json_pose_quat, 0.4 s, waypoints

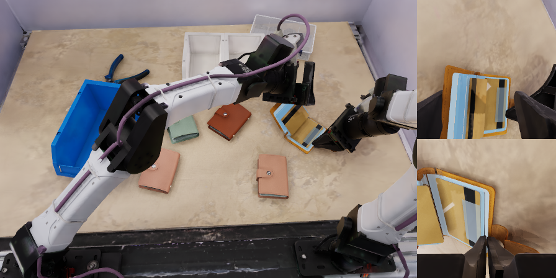R 287 -321 16, 42 30 -86, -57 -65 -51, 0. L 380 -266 83, 40 -73 -55, -55 -67 50, 71. Camera -119 -15 702, 53 -2 -85, -4 -100 0
{"right": {"position": [0.287, -0.321, 0.016], "rotation": [0.227, -0.896, 0.353, -0.144], "gripper": 0.000}, "left": {"position": [0.380, -0.266, 0.083], "rotation": [0.357, 0.861, -0.189, 0.308], "gripper": 0.071}}

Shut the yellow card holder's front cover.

{"right": {"position": [0.283, -0.319, 0.012], "rotation": [0.224, -0.899, 0.351, -0.134]}, "left": {"position": [0.358, -0.278, 0.094], "rotation": [0.413, 0.858, -0.170, 0.254], "gripper": 0.062}}
